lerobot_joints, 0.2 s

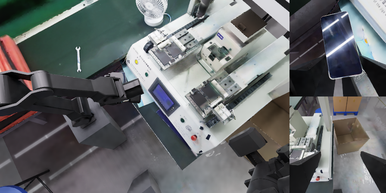R joints -1 71 73 -44 0 0, 354 -219 354, 75 -2 -66, -2 -100 0, 86. L joints -16 70 19 -32 -21 -67, 168 227 58, 20 31 -93, 80 -60 -3, 68. Camera 112 -43 797, 18 25 -95, 82 -58 0
{"right_j1.pos": -0.9, "right_j2.pos": 70.6, "right_j3.pos": 73.5, "right_j4.pos": -43.9, "right_j5.pos": 0.4, "right_j6.pos": -0.2, "right_grip.pos": 100, "left_j1.pos": -15.6, "left_j2.pos": 70.5, "left_j3.pos": 18.9, "left_j4.pos": -31.8, "left_j5.pos": -21.1, "left_j6.pos": -67.4, "left_grip.pos": 79}

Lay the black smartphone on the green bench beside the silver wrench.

{"right_j1.pos": -0.9, "right_j2.pos": 70.6, "right_j3.pos": 73.5, "right_j4.pos": -43.9, "right_j5.pos": 0.4, "right_j6.pos": -0.2, "right_grip.pos": 100, "left_j1.pos": -15.6, "left_j2.pos": 67.4, "left_j3.pos": 19.8, "left_j4.pos": -35.3, "left_j5.pos": -21.4, "left_j6.pos": -67.0, "left_grip.pos": 63}
